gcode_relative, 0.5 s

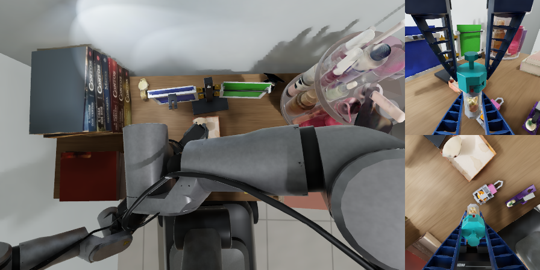R 288 57 139, -1 0 -100, -67 -74 1, 35. L 285 59 90, 69 -71 -11, -72 -70 1, 26. Camera 319 -39 700, 7 4 -100, -5 -100 -5

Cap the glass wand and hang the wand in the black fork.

T1 G91 G1 X0.1 Y0.0 Z-7.8 A0.0 B0.0 C0.0 S0.0
T2 G91 G1 X0.0 Y0.0 Z0.0 A0.0 B0.0 C0.0 S0.0
